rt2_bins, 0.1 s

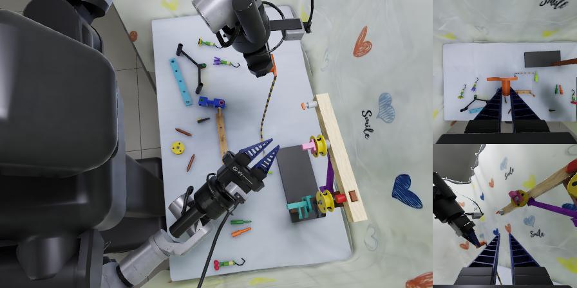R 405 -14 351, 74 47 48, 65 -68 -34, 22. L 424 199 333, 41 1 -91, 2 -100 0, 18. Camera 254 -169 970, 3 27 -96, 99 -12 0

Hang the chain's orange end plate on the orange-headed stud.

0 128 129 127 127 125 127 201 130 128 141 128 127 128 247
